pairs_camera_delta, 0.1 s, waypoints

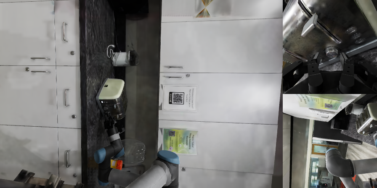R -262 168 880, -38 -86 33, -67 51 54, 44. Camera 394, 100 2 -9

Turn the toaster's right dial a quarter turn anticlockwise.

position x=-4 y=+0 z=+0 rotation rx=+0.0 ry=-0.4 rz=+0.0 grip=+1
